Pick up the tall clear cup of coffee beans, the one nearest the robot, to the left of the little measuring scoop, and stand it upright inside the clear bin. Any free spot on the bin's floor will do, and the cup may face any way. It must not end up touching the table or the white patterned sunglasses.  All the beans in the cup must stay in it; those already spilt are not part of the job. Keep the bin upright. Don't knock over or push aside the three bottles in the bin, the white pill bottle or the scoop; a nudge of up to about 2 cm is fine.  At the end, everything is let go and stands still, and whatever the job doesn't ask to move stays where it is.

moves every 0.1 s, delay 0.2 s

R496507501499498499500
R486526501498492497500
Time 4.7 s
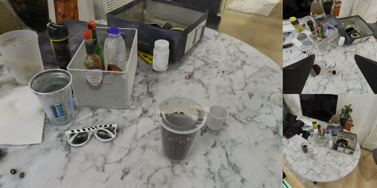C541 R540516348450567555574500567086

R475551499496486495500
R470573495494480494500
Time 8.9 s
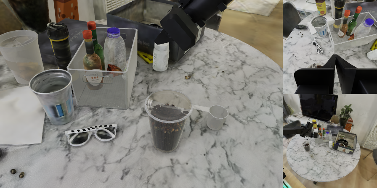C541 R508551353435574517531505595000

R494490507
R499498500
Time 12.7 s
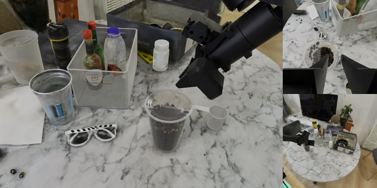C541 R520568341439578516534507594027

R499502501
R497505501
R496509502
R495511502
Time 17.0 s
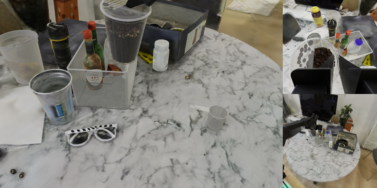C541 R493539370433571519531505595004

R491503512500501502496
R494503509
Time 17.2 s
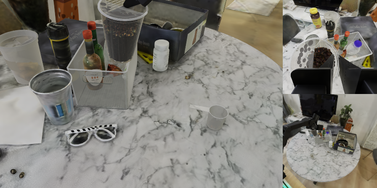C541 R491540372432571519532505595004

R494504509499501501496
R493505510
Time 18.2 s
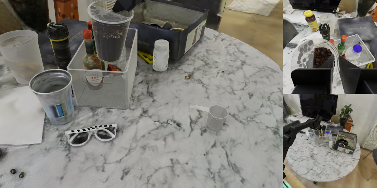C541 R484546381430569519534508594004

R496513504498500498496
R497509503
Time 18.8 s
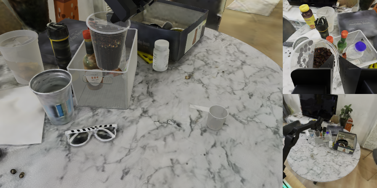C541 R482553382433572517535511593004

R497514503498500497496
R498510502
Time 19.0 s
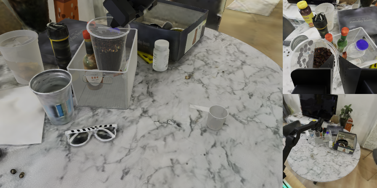C541 R482556383434574516536511593004

R498511502498500498496
R498513502
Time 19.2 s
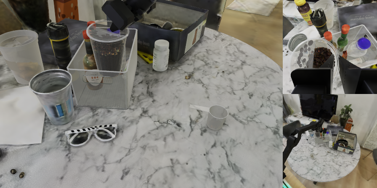C541 R482559383436575515536512593004

R497513502499500498496
R498516502498500497496
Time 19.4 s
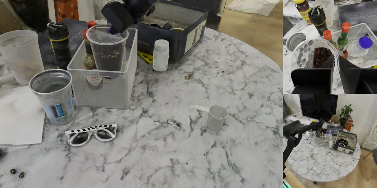C541 R481561384436576514536512593004

R497515502498500497496
R498511502
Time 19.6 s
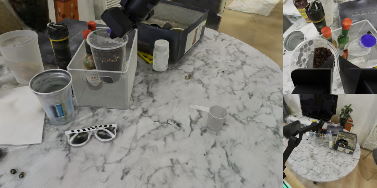C541 R481564384437577514536513592004

R498510503
R498511502
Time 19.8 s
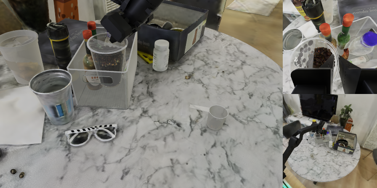C541 R481567384438578514536513592004

R498514502498500498496
R498515502
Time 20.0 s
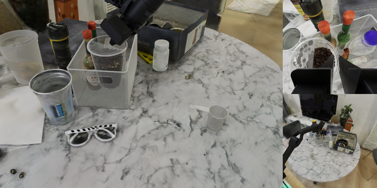C541 R480569384439578513536513592004

R499515503498499498496
R498511501
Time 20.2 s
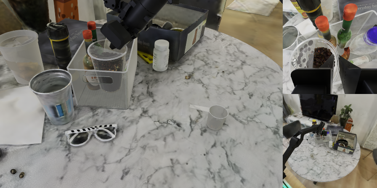C541 R480572384439578513537513592004

R498509501
R499510502
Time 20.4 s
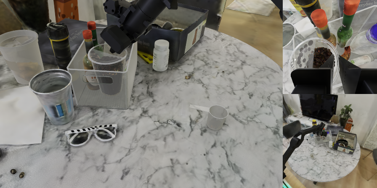C541 R480575384440579512537514592004

R499508502
R499505501
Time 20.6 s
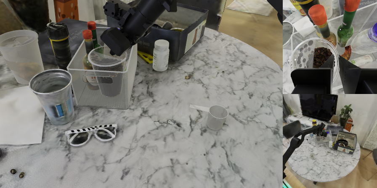C541 R480577384440579512537514592004

R499501500500500499514
R499499500500500499514
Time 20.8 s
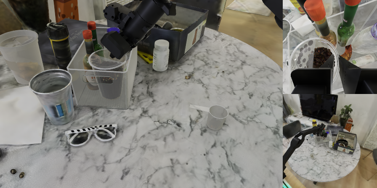C541 R480579385440579512537514592004

R500497500500500499513
R501495500
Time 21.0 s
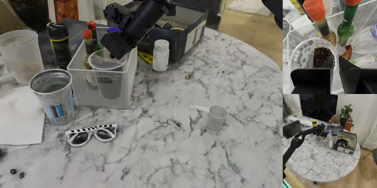C541 R480579385440579512537514592012

R507482498500501500500
R510470494501502500500
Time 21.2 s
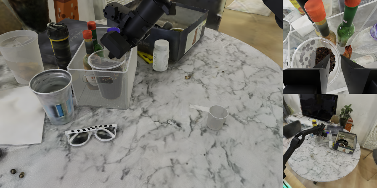C541 R480578385440579512537514592019

R519461490506507501540
R524459486509510502540
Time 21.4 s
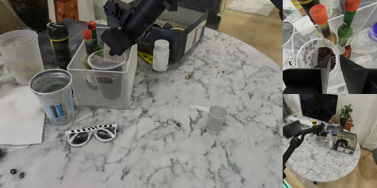C541 R481574384440579512537514592018

R524466485510512502540
R522471488510512503533
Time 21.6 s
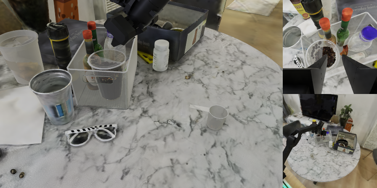C541 R485565382440578519541510590042

R514487494506507501519
R506497498
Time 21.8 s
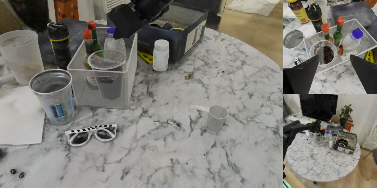C541 R489558379440575530548504587074

hold
hold
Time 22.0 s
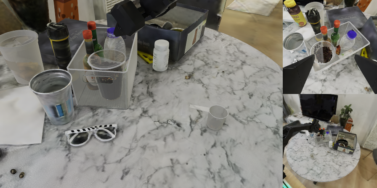C541 R491555378441573535552501585087

hold
hold
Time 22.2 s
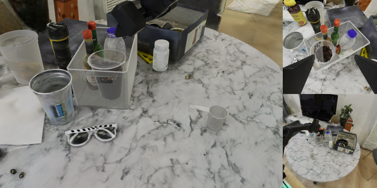C541 R491555378441573535552501585086

hold
hold
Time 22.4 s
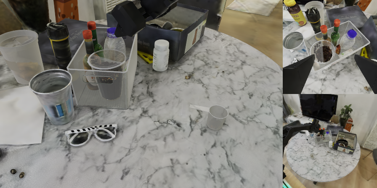C541 R491555378441573535552501585086

hold
hold
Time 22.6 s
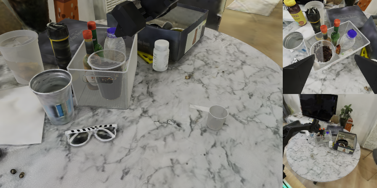C541 R491555378441573535552501585086

hold
hold
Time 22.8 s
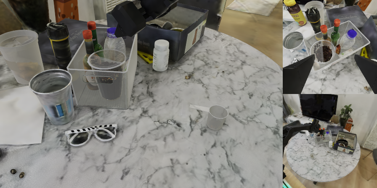C541 R491555378441573535552501585086

hold
hold
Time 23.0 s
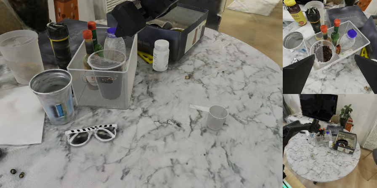C541 R491555378441573535552501585086

hold
hold
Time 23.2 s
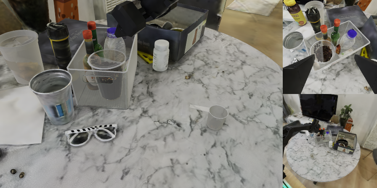C541 R491555378441573535552501585086

done
